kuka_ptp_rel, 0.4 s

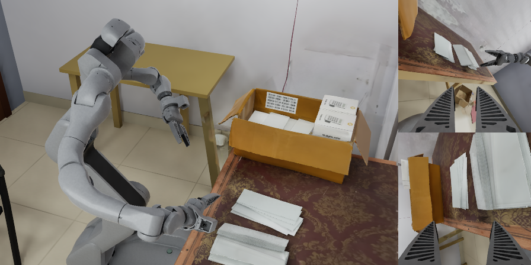R joints -54 -65 1 -82 129 -77 -8, 433 -241 141, 27 77 -58, -19 -54 -82, 119. L joints 116 8 -34 -142 -36 42 -59, 222 138 156, 53 -76 -37, -43 -62 66, 49. Base. Camera 669 -1402 1301, -20 80 -56, 97 24 0

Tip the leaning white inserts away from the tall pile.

R: GRIP(119.2)
L: GRIP(49.7)
SET_base({forward 17.2, left -11.4, turn_left 0.42})
